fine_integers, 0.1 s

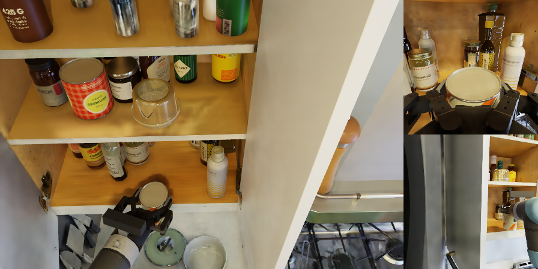R 484 16 693, 83 -51 -21, -52 -85 0, 69. Camera -7 -17 1478, 64 -12 -75, -20 -98 -2
48373,1643,69292,21246,-5950,17158,6897

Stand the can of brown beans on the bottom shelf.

48679,3436,65916,21321,-5870,17215,2890
